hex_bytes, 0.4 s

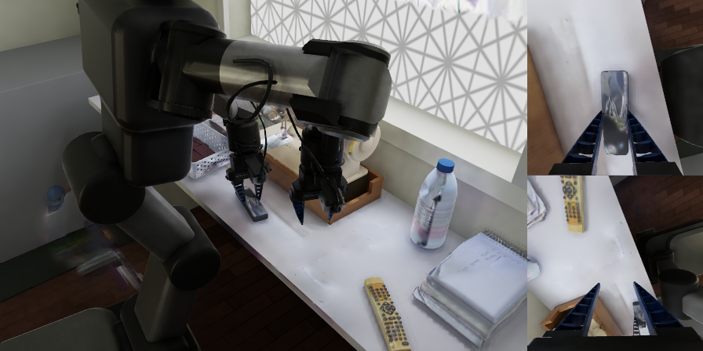R 120 720 854, 1 100 -1, -97 1 -24, 61. L -34 843 1070, 13 95 -29, -92 0 -40, 34. Camera 863, 0 58 82, 100 0 0

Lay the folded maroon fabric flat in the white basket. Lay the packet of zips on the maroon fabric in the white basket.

80080080080080080061E80C8077C880C804800FFF
